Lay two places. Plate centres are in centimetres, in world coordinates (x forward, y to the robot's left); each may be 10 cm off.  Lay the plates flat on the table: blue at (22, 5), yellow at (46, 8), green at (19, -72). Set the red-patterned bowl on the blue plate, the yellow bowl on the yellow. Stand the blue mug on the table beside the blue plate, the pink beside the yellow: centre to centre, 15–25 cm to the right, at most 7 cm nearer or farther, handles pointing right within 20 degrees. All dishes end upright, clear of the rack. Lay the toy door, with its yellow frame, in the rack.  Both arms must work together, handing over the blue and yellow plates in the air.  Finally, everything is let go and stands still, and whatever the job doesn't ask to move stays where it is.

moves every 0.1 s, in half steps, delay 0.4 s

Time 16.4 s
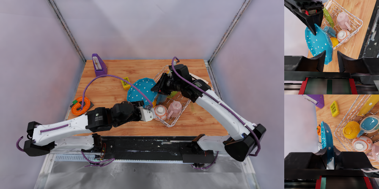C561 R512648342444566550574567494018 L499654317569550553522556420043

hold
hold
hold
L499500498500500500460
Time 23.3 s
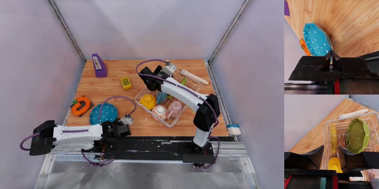C561 R526663375552544573570527434055 L448707310490576565554558440005

R496492501
R496492501
R496492501
R496492501
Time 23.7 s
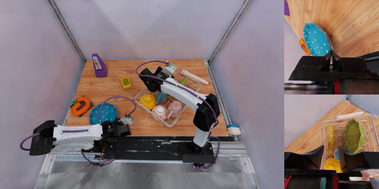C561 R528664373554544572572521433055 L448707310490576565554558440005

R496494501
R496494501
R496494501
R496494501
R509516514503502503500 L502508499
R520536525501506502500 L502514499498500501497
R528550531500508500500 L502518499
R524542527499506498500 L500518497
R514538527 L500520497
R506542526500500500500 L497524497
R506546526 L495526497
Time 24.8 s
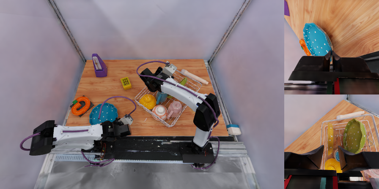C561 R530666375555544572571522433055 L448707310490576565554559440005

R507544525 L493528495497500503497
R503540526 L493526495
R497540525497498500500 L495526497
R496542524 L493526495
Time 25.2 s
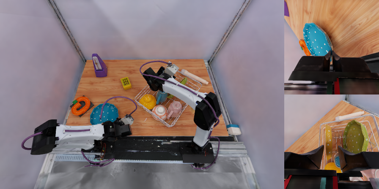C561 R533669378556543571569523431055 L449708310490576565554558440005

R495548522494496499500 L491526495495500504497
R497548521494496499500 L491526495497500505497
R497546518493496501500 L491524495
R496542514493496501500 L492522494
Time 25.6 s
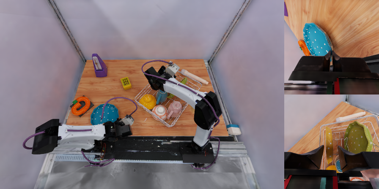C561 R534670381556541572568526431055 L449710310490576565554559440005

R495540509493496501500 L492518494
R494540505492496499500 L492516494
R495540504492496499500 L489516493
R495538504492498499500 L489516493
